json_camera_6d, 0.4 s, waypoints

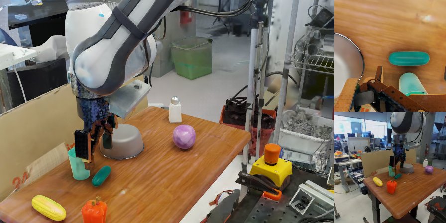R -154 108 925, 0 90 44, -30 42 -85, 88. Camera 559, 0 -90 -44
{"arm": {"position": [-0.154, 0.108, 0.925], "rotation": [0.953, 0.131, -0.273, -0.303, 0.425, -0.853], "gripper": 0.088}}

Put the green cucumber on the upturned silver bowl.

{"arm": {"position": [-0.152, 0.150, 0.947], "rotation": [0.952, 0.134, -0.277, -0.307, 0.420, -0.854], "gripper": 0.088}}
